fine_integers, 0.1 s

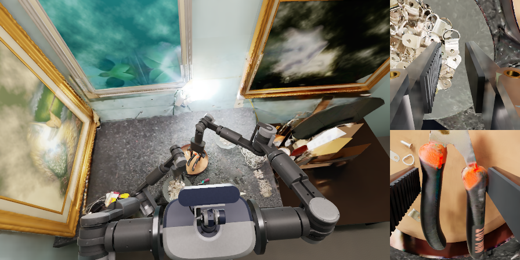R 498 10 49, -4 9 -99, -53 -85 -5, 56. L 348 111 52, -12 -2 -99, 59 -81 -6, 21. Camera -100 41 1290, 55 -3 -84, -7 -100 -1
49811,1049,4908,-29456,8440,1031,5551,34814,11141,5169,-29614,-9669,1871,2081

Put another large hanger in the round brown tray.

49810,1044,4212,-29484,8386,1027,5123,34744,11119,4711,-29563,-9632,1872,2063
